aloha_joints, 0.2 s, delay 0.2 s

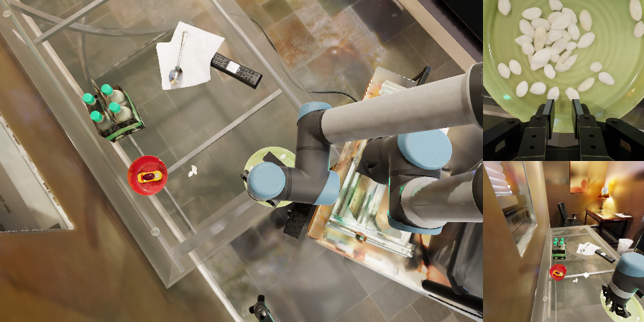R joints -161 -83 137 -144 -90 -233, 316 249 41, -1 -1 -100, -95 31 1, 19. Camera 335 338 975, 7 -15 -99, -91 -42 0
[-2.813, -1.446, 2.394, -2.511, -1.571, -4.073, 0.22]

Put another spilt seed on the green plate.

[-2.811, -1.428, 2.400, -2.539, -1.571, -4.071, 0.22]
